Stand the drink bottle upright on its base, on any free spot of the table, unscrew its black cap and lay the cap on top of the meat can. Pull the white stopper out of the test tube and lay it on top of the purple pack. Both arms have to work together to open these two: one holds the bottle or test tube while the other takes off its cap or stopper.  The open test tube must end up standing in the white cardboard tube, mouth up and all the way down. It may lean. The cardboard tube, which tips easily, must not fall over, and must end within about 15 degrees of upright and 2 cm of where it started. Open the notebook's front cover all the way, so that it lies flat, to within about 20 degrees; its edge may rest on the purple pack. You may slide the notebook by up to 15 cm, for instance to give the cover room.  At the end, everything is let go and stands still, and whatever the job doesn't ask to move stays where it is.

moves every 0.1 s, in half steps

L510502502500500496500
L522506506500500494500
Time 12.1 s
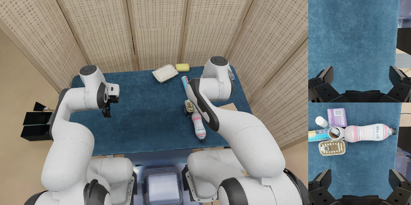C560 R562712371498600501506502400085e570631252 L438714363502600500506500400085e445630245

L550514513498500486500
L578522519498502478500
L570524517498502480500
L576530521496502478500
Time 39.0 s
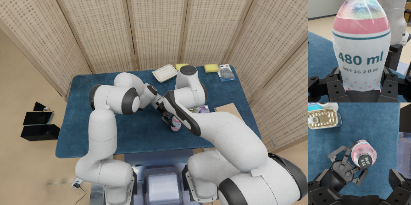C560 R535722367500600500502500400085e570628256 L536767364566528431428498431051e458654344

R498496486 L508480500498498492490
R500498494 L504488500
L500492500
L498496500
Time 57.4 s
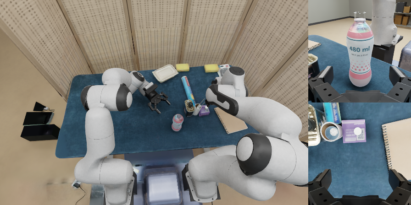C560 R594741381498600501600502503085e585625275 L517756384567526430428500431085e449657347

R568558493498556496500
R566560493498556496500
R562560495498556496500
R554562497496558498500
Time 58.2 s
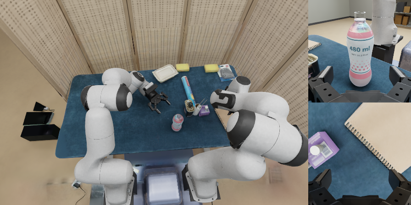C560 R608758380499600501586501448085e580623292 L517757384567526431428500431085e449657347

R520576498498558498500
R514578498498558498500
R508578498496556498500
R504576500496554496500
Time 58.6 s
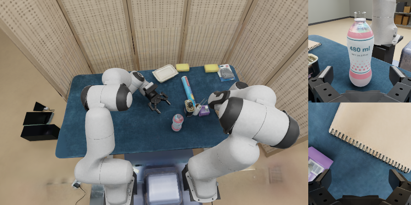C560 R610768379498600501567502426085e577624304 L517757384567526431428500431085e449657347

R502570502496550496500
R500556504496540496500
R500548504496536496500
R500538506496534496500
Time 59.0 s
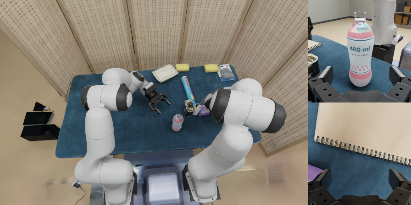C560 R609776378499600501549501413085e574626314 L517757384567526431428500431085e449657347

R502530510498532498500
R502524512498526498500
R504520514498524498500
R506520514498522498500
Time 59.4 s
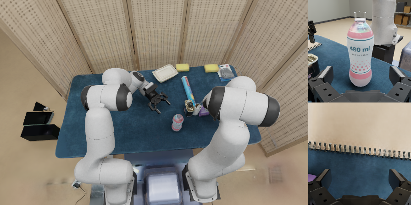C560 R609780378499600500537501407085e572628319 L517757384567526431428500431085e449657347

R506520514500522498500
R506514514500516498500
R506514512498512498500
R506512512498510498500
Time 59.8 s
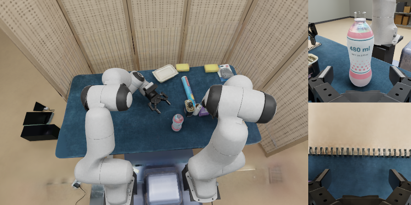C560 R609782378499600500530500405085e571629322 L517757384567526431428500431085e449657347

R506508514498508498500
R506506514500506498500
R504502514
R504502514
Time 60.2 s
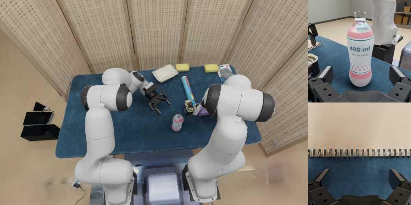C560 R609783378499600500528500404085e571630323 L517757384567526431428500431085e449657347

R504500514
R504500514
R502500512
R502502508
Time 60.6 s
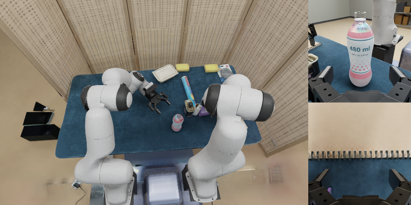C560 R610783380500600501527501404085e571630324 L517757384567526431428500430085e449657347

hold
hold
hold
hold
